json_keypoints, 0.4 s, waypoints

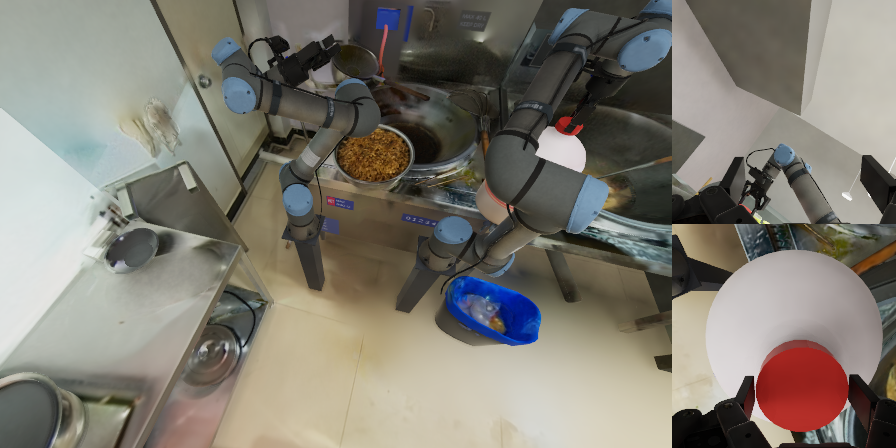R 304 -564 450, 0 0 -100, 93 -36 0, 73. L 190 174 671, 35 -82 45, -82 -4 57, 87. Camera -591 -35 1016, 52 16 -84, 25 -97 -2
{"right": {"points": [303.4, -563.4, 569.9, 260.2, -547.0, 449.8, 346.9, -580.3, 449.9]}, "left": {"points": [148.3, 272.7, 617.2, 145.6, 171.8, 701.3, 233.9, 175.8, 640.6]}}

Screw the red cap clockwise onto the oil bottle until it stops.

{"right": {"points": [303.4, -563.4, 583.4, 253.5, -543.9, 463.3, 353.6, -583.4, 463.5]}, "left": {"points": [148.2, 272.9, 617.3, 145.4, 172.0, 701.5, 233.9, 176.0, 640.6]}}
